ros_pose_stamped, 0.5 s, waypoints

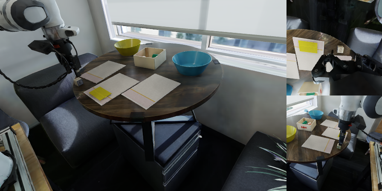R 418 134 64, 0 -1 -100, -17 99 -1, 70. Camera 232 -584 382, 51 62 -60, 71 -69 -11
pose: {position: {x: 0.4180, y: 0.1336, z: 0.0640}, orientation: {x: -0.083, y: 0.997, z: -0.003, w: 0.000}}
gripper: {position: 0.0704}

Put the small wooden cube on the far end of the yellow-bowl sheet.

pose: {position: {x: 0.4219, y: 0.1339, z: 0.0213}, orientation: {x: -0.064, y: 0.998, z: 0.000, w: 0.003}}
gripper: {position: 0.0705}
